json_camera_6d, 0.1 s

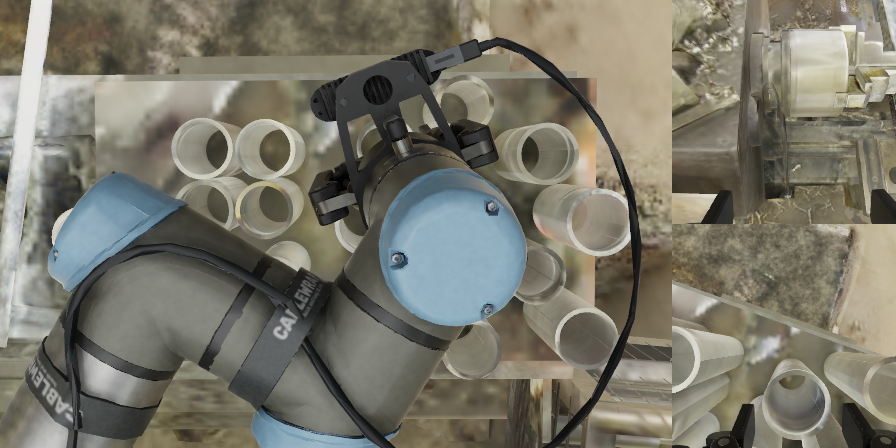R 45 -58 816, -5 -26 97, 94 -35 -4, 60. L -1119 296 613, 2 -54 84, 100 0 -2, 88. Camera 1008, -2 7 -100
{"right": {"position": [0.045, -0.058, 0.816], "rotation": [-0.350, -0.900, -0.259, 0.935, -0.351, -0.041], "gripper": 0.060}, "left": {"position": [-1.119, 0.296, 0.613], "rotation": [-0.014, -0.842, -0.539, 1.000, -0.001, -0.025], "gripper": 0.088}}

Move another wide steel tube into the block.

{"right": {"position": [0.045, -0.058, 0.833], "rotation": [-0.350, -0.901, -0.258, 0.935, -0.352, -0.039], "gripper": 0.060}, "left": {"position": [-1.119, 0.296, 0.613], "rotation": [-0.014, -0.842, -0.539, 1.000, -0.001, -0.025], "gripper": 0.088}}
